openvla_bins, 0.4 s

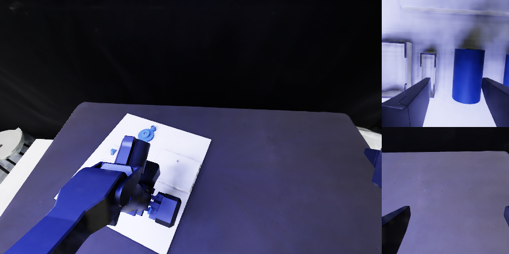R 365 50 298, 9 -19 98, 99 7 -8, 86. L -113 202 457, 7 46 88, 95 25 -21, 46. Camera 543, -2 -63 -78

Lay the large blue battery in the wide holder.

128 128 128 128 128 128 255 132 131 126 125 131 132 138
